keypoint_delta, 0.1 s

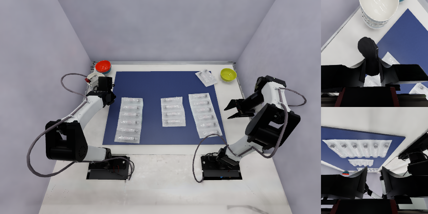R 372 707 349, -30 95 -5, 15 0 -99, 50. L -325 735 463, -44 70 56, 73 -8 67, 35. Camera 851, 0 88 48, 100 0 0

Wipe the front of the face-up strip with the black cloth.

R500500500499500504500500495 L445514509455513457486504458
